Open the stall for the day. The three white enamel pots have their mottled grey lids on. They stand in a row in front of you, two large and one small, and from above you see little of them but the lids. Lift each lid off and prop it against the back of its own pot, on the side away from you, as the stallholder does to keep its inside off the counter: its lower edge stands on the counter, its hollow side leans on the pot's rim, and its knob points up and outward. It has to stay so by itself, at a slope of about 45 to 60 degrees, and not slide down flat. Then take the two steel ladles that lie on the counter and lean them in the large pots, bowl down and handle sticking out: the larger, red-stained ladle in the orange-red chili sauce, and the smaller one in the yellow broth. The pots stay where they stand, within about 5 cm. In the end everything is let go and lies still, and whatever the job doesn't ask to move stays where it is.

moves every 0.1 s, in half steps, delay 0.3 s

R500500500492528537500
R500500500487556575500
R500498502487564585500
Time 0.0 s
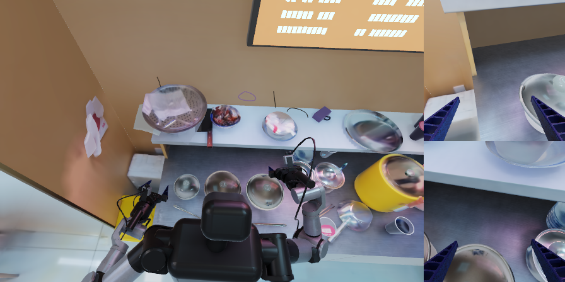C558 R593763378485560579598499519103e612764281 L430794364529527592595501470104e397748239

R502498501485564586500e490510502
R500498502485564586500e499502494
R504502499484564582500
R502502500484562584500
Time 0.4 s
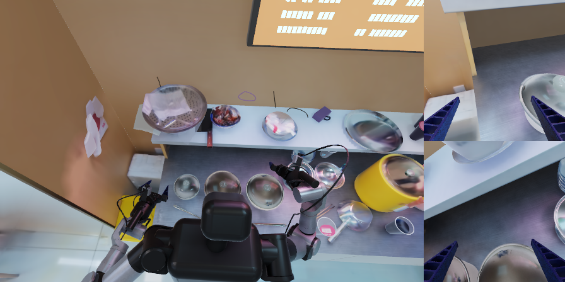C558 R593764378485559579584549479103e607768284 L430794364529527592595501470104e397748239

R500498502485562586500e482516500
R502498501485564586500e488512493
R504502499484564582500
R500500500484564584500
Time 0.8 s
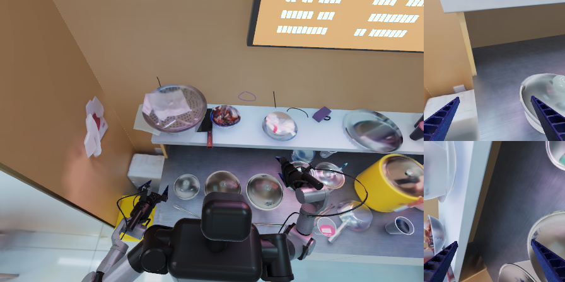C558 R593763378485560579519580443103e603772285 L430794364529527592595501470104e397748239

R498496500486562583500e474518502
R492512481491538560492e488518464
R487530460497512533492
R486538450497508531487
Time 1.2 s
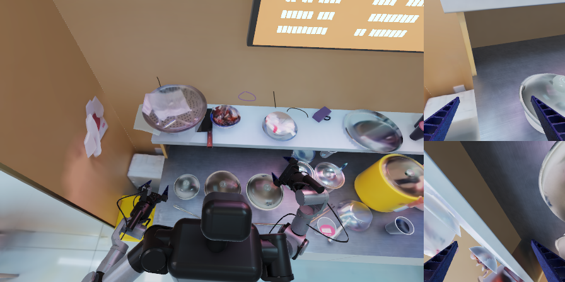C558 R593764378485560579442559444103e598776285 L430794364529527592595501470104e397748239

R486536450497510533491e472524422
R486536450499510533487e474518414
R488540449497508531491
R495524468498506519495
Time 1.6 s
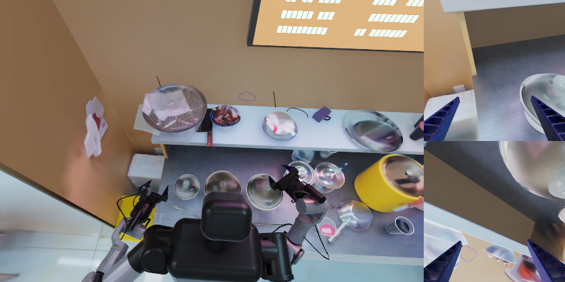C558 R590769370477557579420536451090e592781275 L430794364529527592595501470104e397748239

R496518474499506515491
R491520471500504518491e483500444
R493522471498504519495e490494439
R497520480496504511500
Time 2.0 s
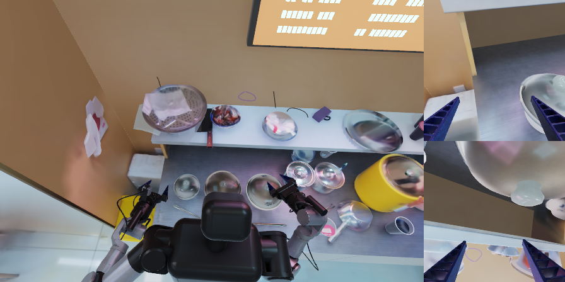C558 R587775362471553580413519455078e586784262 L430794364529527592595501470104e397748239

R496514484498504511493
R494512485500502510493
R497510486500502508500e502490463
R500508490500502508500e511484458
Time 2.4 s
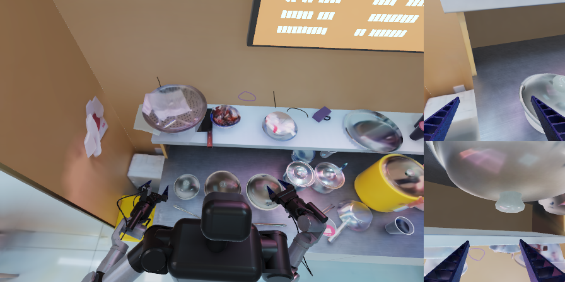C558 R586779357467550580410509457069e583784253 L430794364529527592595501470104e397748239

R498512490497502505500
R498510490499502504500
R498506490499502506500
R498506492499502506500e507486470
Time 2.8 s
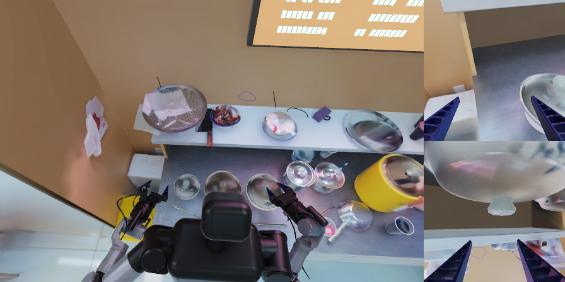C558 R585780355465548581409504459065e582782247 L430794364529527592595501470104e397748239

R501506494e515482468
R501508496
hold
hold
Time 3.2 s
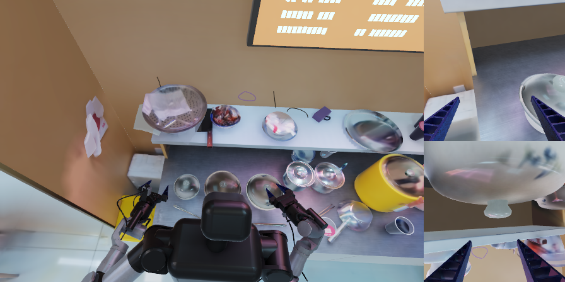C558 R585781353465547581409501460065e582781244 L430794364529527592595501470104e397748239

hold
R492514508
R485528516
R486520511
R490518511e511490485
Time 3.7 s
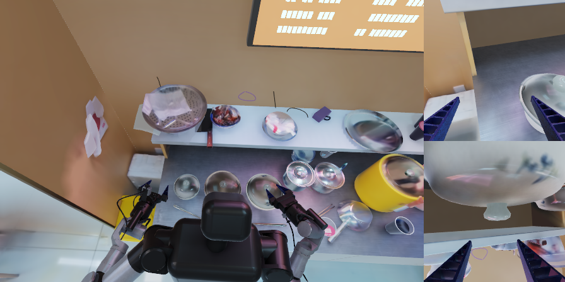C558 R585783353465547581409501460065e583780242 L430794364529527592595501470104e397748239

R493522512e515488484
R492526508
R496518507
R496512507
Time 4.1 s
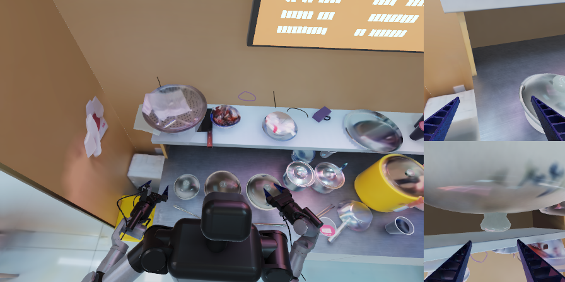C558 R582787356465547581408501460065e582781242 L430794364529527592595501470104e397748239

R497512507e514490491
R497510507e520486487
R497514503
R497510505
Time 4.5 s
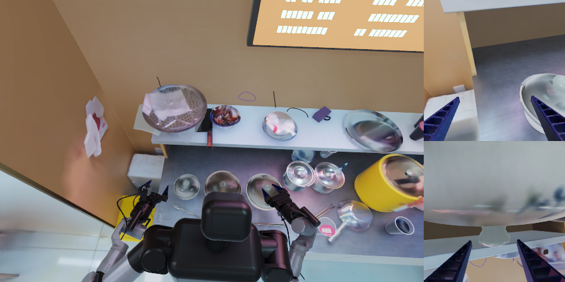C558 R581790357465547581409501460065e582780241 L430794364529527592595501470104e397748239

R499510504
R499506504
R499502502500500502460e511492493
R499500502500500502460e513492493
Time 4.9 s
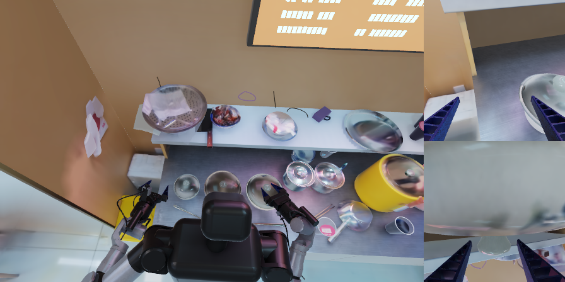C558 R581792358464547581409500459065e585779240 L430794364529527592595501470104e397748239

R500504498498500500460
R500504498498500500460
R500504498500500500460
R500504498500500500460
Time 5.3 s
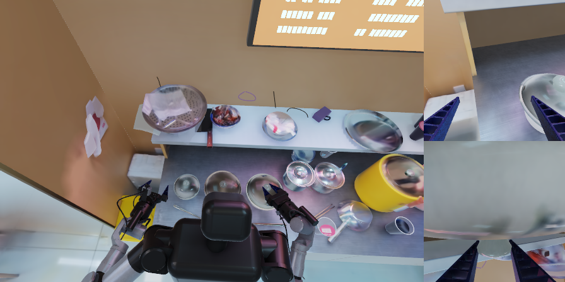C558 R581792359464547581409500459043e586778240 L430794364529527592595501470104e397748239

hold
hold
hold
hold
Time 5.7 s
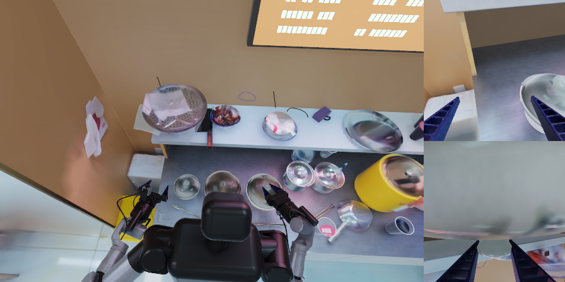C558 R581792359464546581409500459043e587778240 L430794364529527592595501470104e397748239

R501476504492502500490
R502448508487504499490
R502452534485508495490
R501472559478512495490
R495484567476512493490
R497490568476514493490
R497494568474514496490
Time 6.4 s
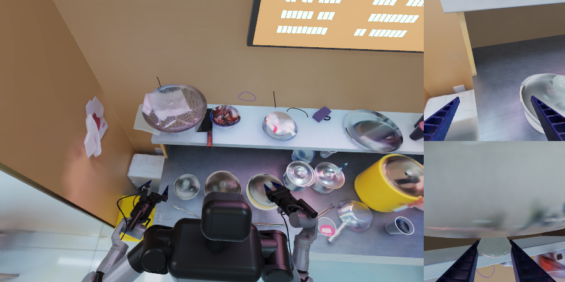C558 R582788363470558575406494467043e595776248 L430794364529527592595501470104e397748239

R497494568474514496490
R498500564474514494490
R497506560472514494490
R498516552472512494490
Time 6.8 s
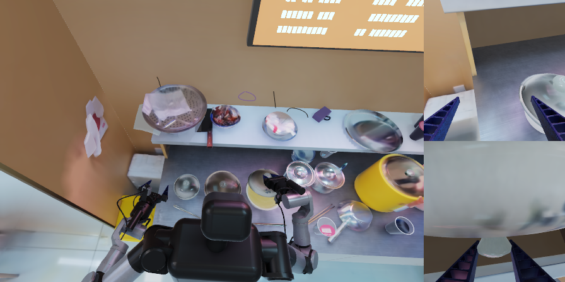C558 R583789376481575564402491481043e604773272 L430794364529527592595501470104e397748239

R499524548472510492490
R500536537470510493490
R499536533472510492490e492450572
R496522519483506496490e503460540
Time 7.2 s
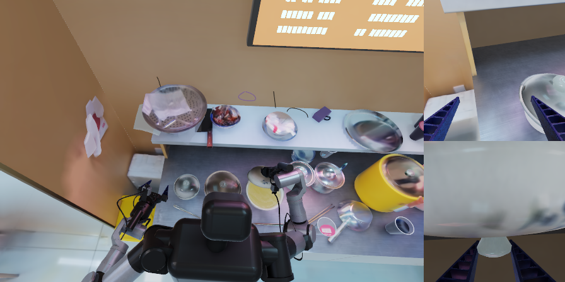C558 R584794386491588546400493493043e605766294 L430794364529527592595501470104e397748239

R502516518487504497490
R500522518485504497490
R496522517487504497490
R495516513489502496490e493472530
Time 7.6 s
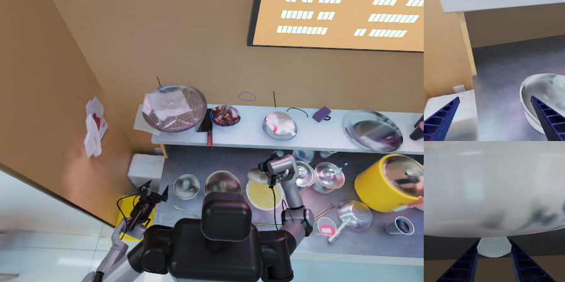C558 R584801391498595530400497501043e602758307 L430794364529527592595501470104e397748239

R496506509e504472518
R502502510500500500490
R497506507
R495506505500500500490
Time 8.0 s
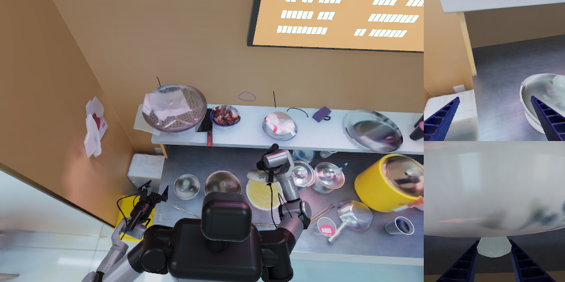C558 R584806392501598520400500504043e599755313 L430794364529527592595501470104e397748239

R493506506e505488505
R495506503498498500490e507484504
R501506504
R501506504
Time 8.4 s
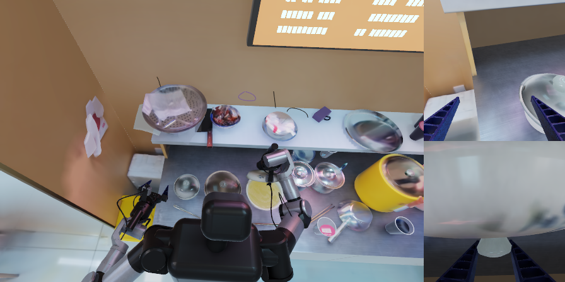C558 R584808393501598518400500505043e600753314 L430794364529527592595501470104e397748239

R500504502
hold
hold
hold
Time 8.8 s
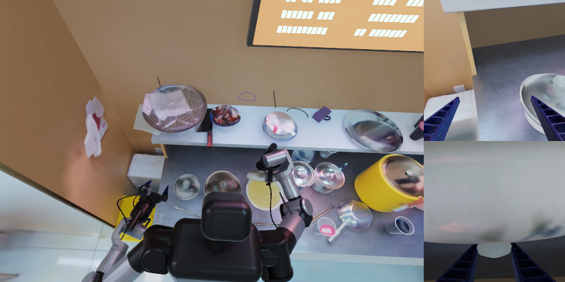C558 R584810393501598517400500505043e600752314 L430794364529527592595501470104e397748239

R500500502500500500522
R500500502500500500522
R499500502500500500518
R497496503
R497496503
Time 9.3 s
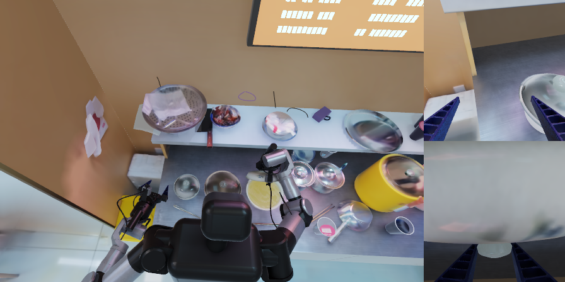C558 R584810393501599517400500505053e600752314 L430794364529527592595501470104e397748239

R497496503
hold
R495466495505494503500
R491434488512490506500
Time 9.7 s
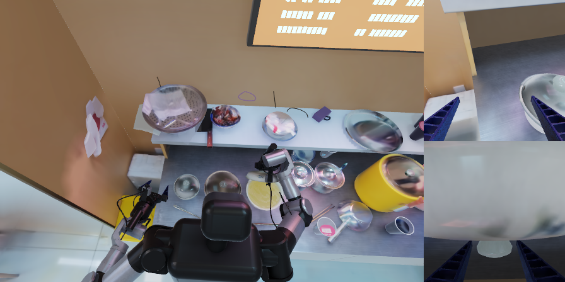C558 R584810393501598517400500505063e601752314 L430794364529527592595501470104e397748239

R475416481520484506500
R451416472525478509500
R447432473523478509500e542488459
R453450476520482508500e538486462
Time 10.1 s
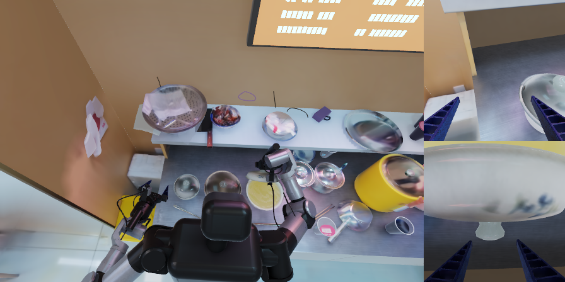C558 R582801392497597523400497499063e604751312 L430794364529527592595501470104e397748239

R451468472522482505500
R445476468522480507500
R445486466522480507500
R445492466522480507500
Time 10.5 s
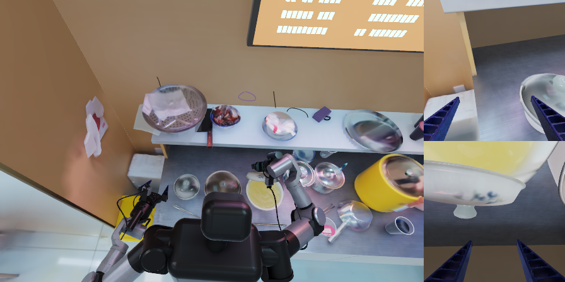C558 R570788387486592537402492484063e611750304 L430794364529527592595501470104e397748239

R442496464522478507500
R440496465523478509500
R440498465521480510500
R440498465521480510500
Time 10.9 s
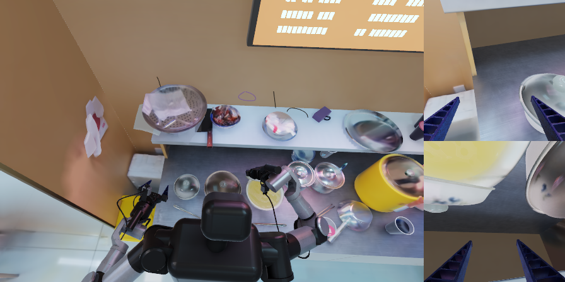C558 R558785380474583549406490468063e614755294 L430794364529527592595501470104e397748239

R440498463523480509500
R442498462523480509500
R440498463521480510500
R440500465520480508500e478532450
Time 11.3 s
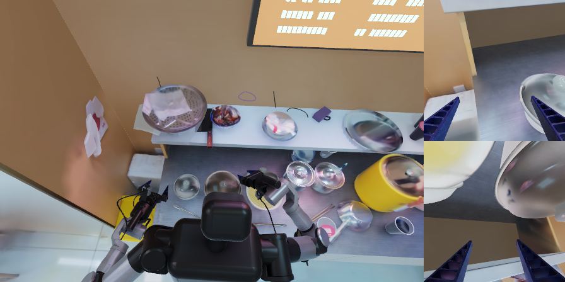C558 R546784373461572557413491452063e614761283 L430794364529527592595501470104e397748239

R464502478512488506500e483524469
R471502480508492506500
R466498479512488506500
R464500478512488506500
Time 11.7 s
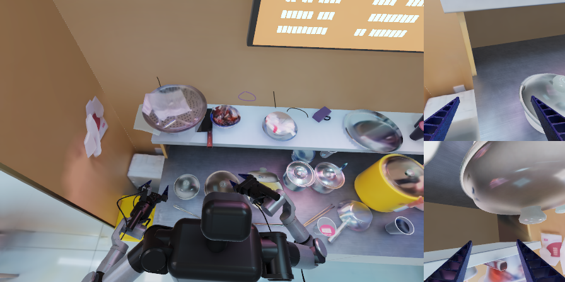C558 R534784367449560561421495439063e611767272 L430794364529527592595501470104e397748239

R478500485507494503500
R483502488505494503500
R481500488507494503500
R485504489504496501500
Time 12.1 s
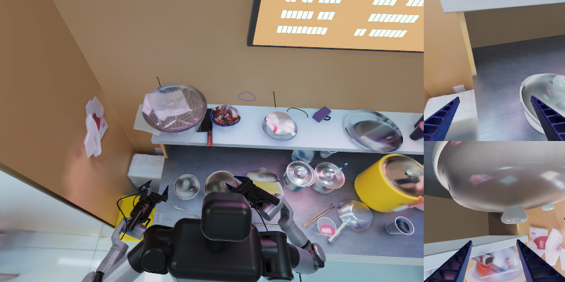C558 R528783363442554561426497433063e609769268 L430794364529527592595501470104e397748239

R486500491504496501500
R488498493505496503500
R488500493
R490502492502496501500
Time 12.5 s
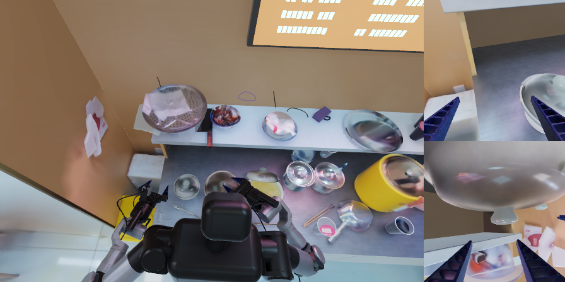C558 R525783361439550561428499430063e608770265 L430794364529527592595501470104e397748239

R490500492
R495504495502498500500
R497502497
hold
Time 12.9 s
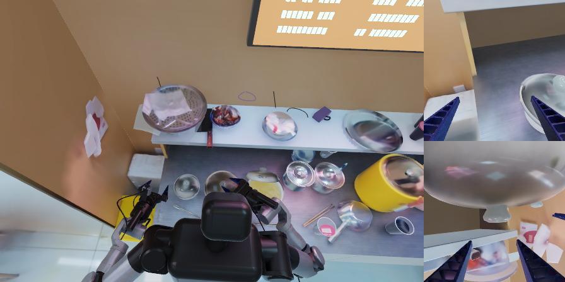C558 R522783360437547561430499428063e608770264 L430794364529527592595501470104e397748239

hold
hold
R493518506
R488530509
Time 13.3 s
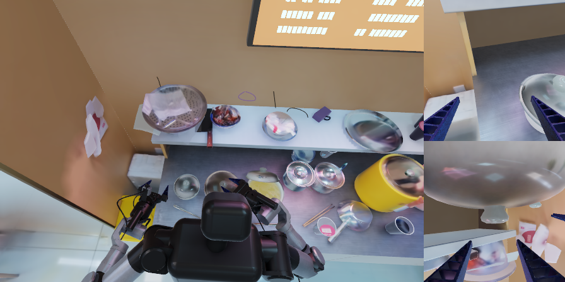C558 R522783359436547561431500428063e608771264 L430794364529527592595501470104e397748239

R486532509
R489520507
R491516506
R494514508
R496514507
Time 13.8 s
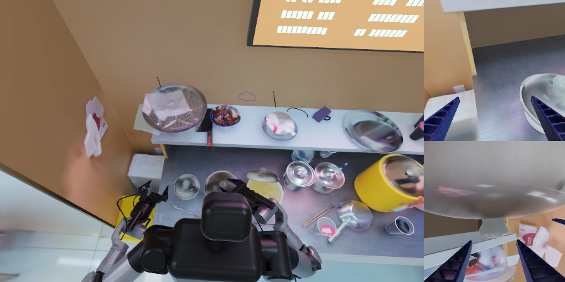C558 R519788361436547561431500428063e605773264 L430794364529527592595501470104e397748239

R495512505
R495510505
R495508505
R497510505
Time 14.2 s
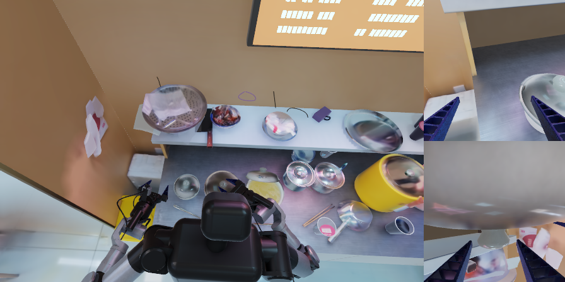C558 R518791362436547561431500428063e604774265 L430794364529527592595501470104e397748239

R497508505
R499504502500500500460
R499500502500500500460
R500502500500500500460
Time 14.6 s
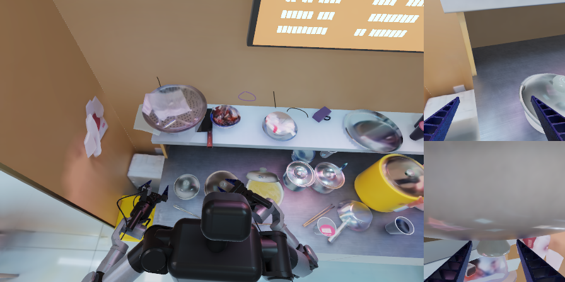C558 R517792362436547561431500428063e603775265 L430794364529527592595501470104e397748239

R500502500500500500460
R500502500500500500460
R500502500500500500460
hold
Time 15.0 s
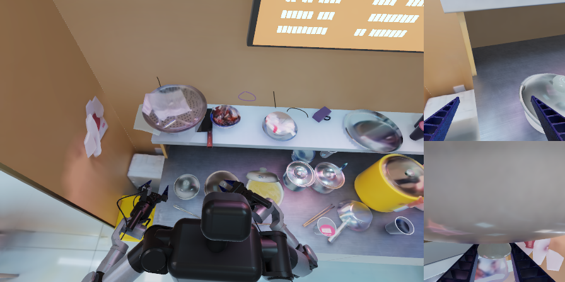C558 R517793363436547561431500428042e603775265 L430794364529527592595501470104e397748239

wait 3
R501474504494500499490
R502446508488502501490
R502452534482506500490
R501472557477510497490
R501488567475514498490e464504601
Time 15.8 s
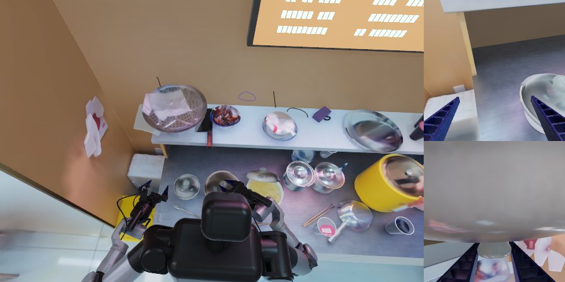C558 R517791363437550559430496428042e602775269 L430794364529527592595501470104e397748239

R501492567475514498490e460498595
R503496567471514499490
R504494569473514498490
R503502565473514498490
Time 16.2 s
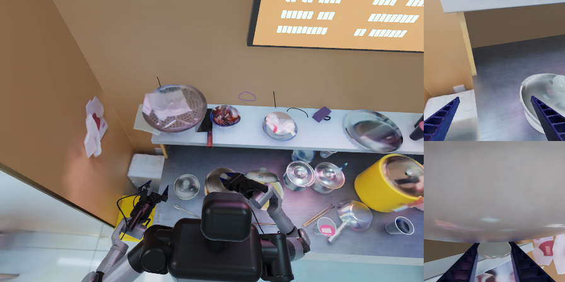C558 R518788373442562553424485436042e598774286 L430794364529527592595501470104e397748239

R501510559470512497490
R501522549469512497490
R500528545469512497490
R500540535468510495490
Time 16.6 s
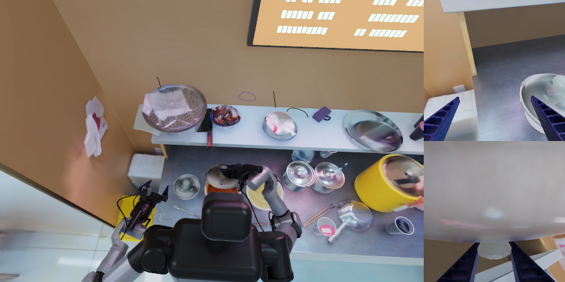C558 R519790386449574543418473449042e591770304 L430794364529527592595501470104e397748239

R501538531470510495490
R500524516481506498490
R499518515485504499490
R499524515483504498490
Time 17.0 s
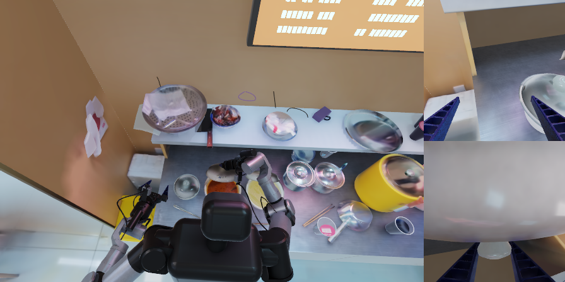C558 R520798394455585528413466463042e584763317 L430794364529527592595501470104e397748239

R497522515485504497490
R498516511487504499490
R497506507492502500490
R497504503
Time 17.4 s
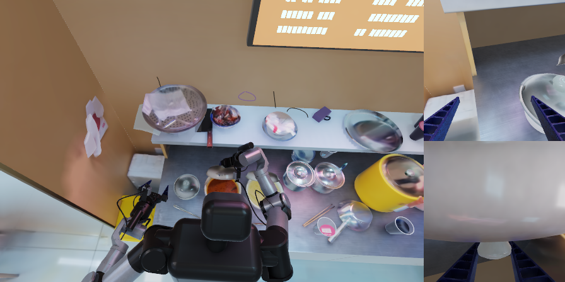C558 R520804397458589519411464471042e579758322 L430794364529527592595501470104e397748239

R496506501
R496508501498500500490
R499506502
R497504503
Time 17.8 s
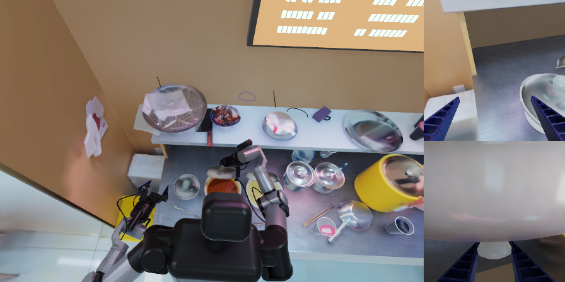C558 R520807398459590514411463474042e576756325 L430794364529527592595501470104e397748239

R497504503500500502490
R496504501
R497500503
R497496503
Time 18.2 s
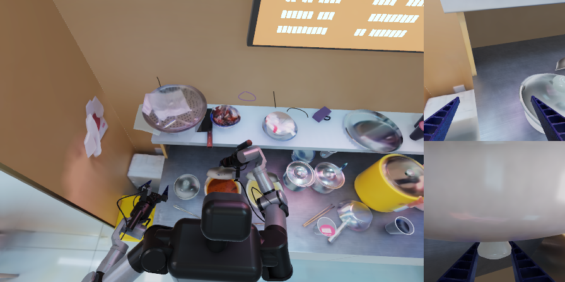C558 R520809398459590513411463474042e575757325 L430794364529527592595501470104e397748239

R497496503
R497496503
R497496503
R496496501
R498496500
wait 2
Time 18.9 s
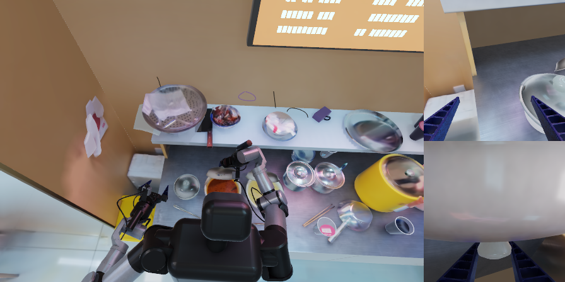C558 R520810398458590513411462474042e575757325 L430794364529527592595501470104e397748239

hold
R500500500498500500522
R500500500498500500522
R500500500500500498519
R501504498
hold
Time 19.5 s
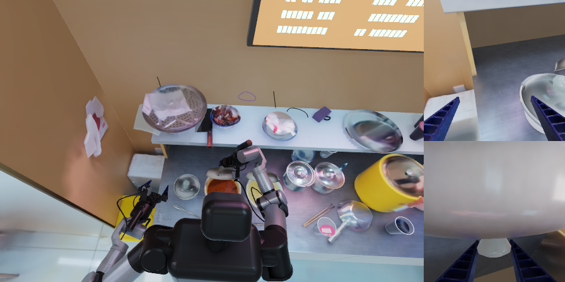C558 R520809398458590513411462474052e575757325 L430794364529527592595501470104e397748239

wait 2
R511472493504494499500
R522444489506488499500
R517434486514480497500
R501438479517474494500
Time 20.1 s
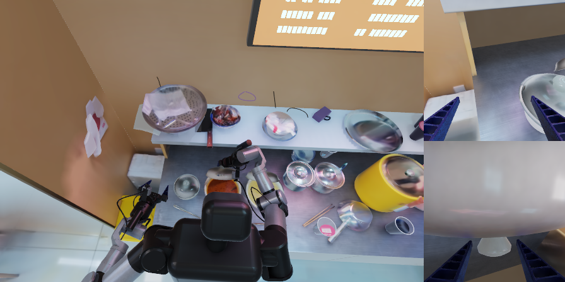C558 R520809397458590512411463474063e575756325 L430794364529527592595501470104e397748239

R494444473519470494500
R494448473519470494500
R492458467517470494500
R491464463517470494500
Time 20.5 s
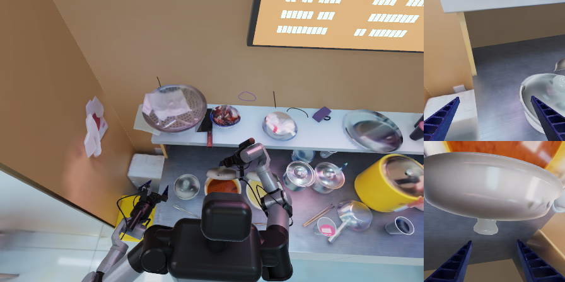C558 R522796393459590514416468456063e580754324 L430794364529527592595501470104e397748239

R490476457517470492500e537486491
R487482452517470492500e539484491
R486492448519470492492
R481500443517470492492
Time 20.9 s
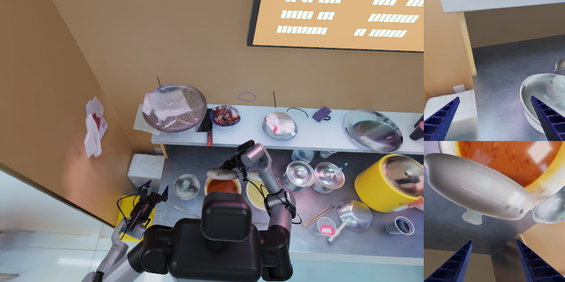C558 R519788386459590516427479435063e584754323 L430794364529527592595501470104e397748239

R480506441517470492491
R482508441517470492495
R484508438517470492494e528494487
R482508441517470492495e528490489
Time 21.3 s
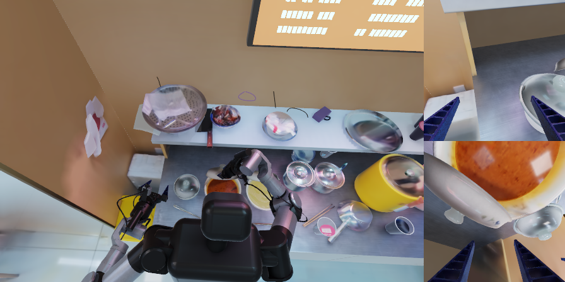C558 R516787375461590518443492418055e590753321 L430794364529527592595501470104e397748239

R489504463509482494500
R491504469507484496495
R490504465511482495500
R489504463509484496500
